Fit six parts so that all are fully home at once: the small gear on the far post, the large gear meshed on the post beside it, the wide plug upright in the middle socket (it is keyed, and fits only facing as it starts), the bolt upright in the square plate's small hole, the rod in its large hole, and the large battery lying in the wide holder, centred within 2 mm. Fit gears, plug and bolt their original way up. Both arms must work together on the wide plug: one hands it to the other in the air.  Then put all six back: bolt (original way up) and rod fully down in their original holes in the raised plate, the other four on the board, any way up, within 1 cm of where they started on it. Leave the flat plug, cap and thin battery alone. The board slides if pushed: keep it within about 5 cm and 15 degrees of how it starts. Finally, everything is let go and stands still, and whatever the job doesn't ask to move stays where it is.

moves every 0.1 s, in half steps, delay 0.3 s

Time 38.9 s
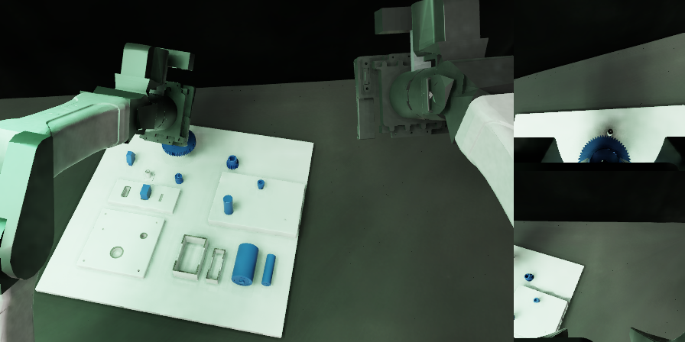C552 R548629370489570571599502514070 L468668401518569570597499476030

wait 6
L502508499496498499490
L502514499
L501520496494498501490
L501524496494498501490
L501526496492498500490
L499526496492498500490
L499526496492498500490
L501526496492498500490
L501526496492498500490
L501526496494498501490
L500524498494498501490
L500520498
L500512500
L500504502
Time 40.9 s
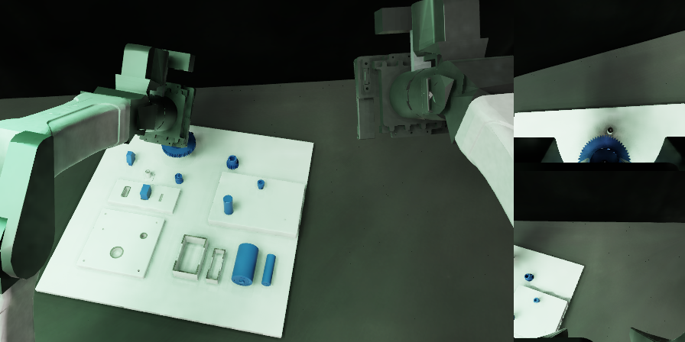C552 R548629370489570571599502514070 L468669401518570569597499476030

hold
hold
hold
hold
